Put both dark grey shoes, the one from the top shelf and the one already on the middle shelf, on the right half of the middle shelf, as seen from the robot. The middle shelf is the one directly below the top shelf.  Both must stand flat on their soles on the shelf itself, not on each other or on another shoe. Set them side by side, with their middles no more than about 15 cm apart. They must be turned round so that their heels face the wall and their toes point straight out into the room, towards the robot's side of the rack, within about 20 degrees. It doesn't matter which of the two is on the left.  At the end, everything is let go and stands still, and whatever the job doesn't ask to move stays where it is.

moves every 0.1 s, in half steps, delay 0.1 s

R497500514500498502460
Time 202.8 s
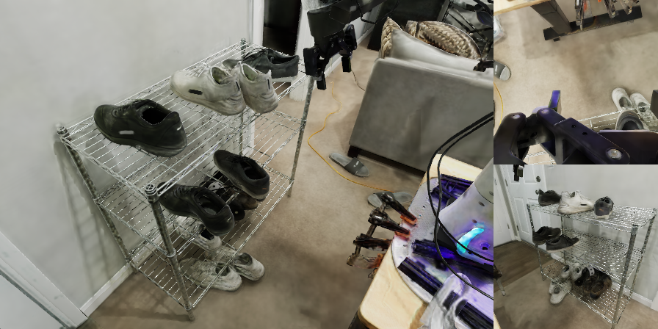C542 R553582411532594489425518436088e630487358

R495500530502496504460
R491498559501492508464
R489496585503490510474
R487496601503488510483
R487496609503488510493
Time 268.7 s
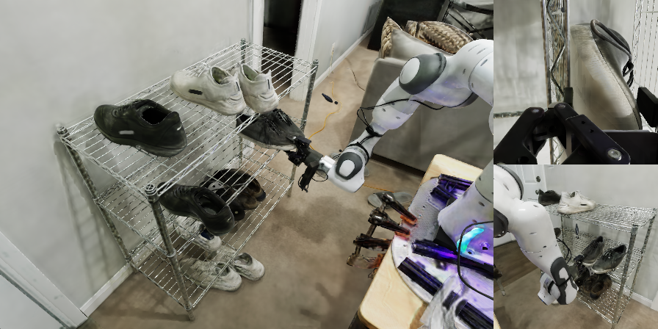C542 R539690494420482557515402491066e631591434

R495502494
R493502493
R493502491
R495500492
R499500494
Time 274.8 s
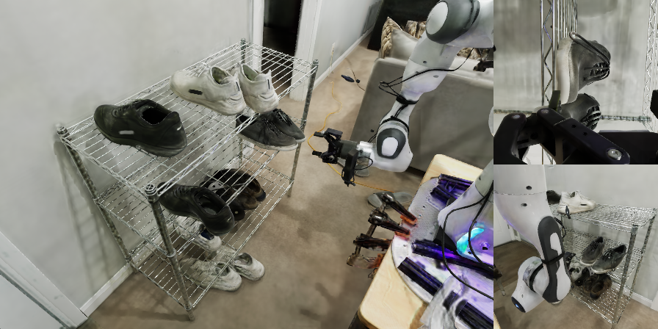C542 R564679477410510543491401504088e636553436

hold
hold
hold
hold
hold
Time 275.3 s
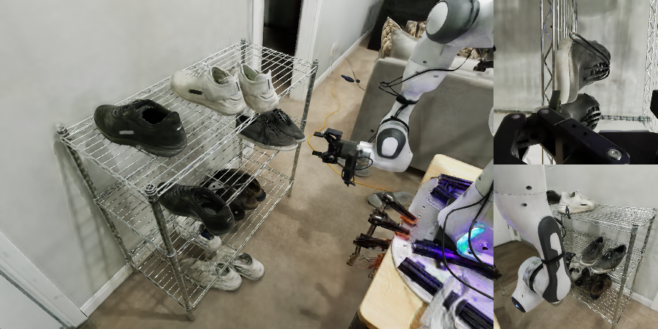C542 R564679477410510543491401504088e636553436

done
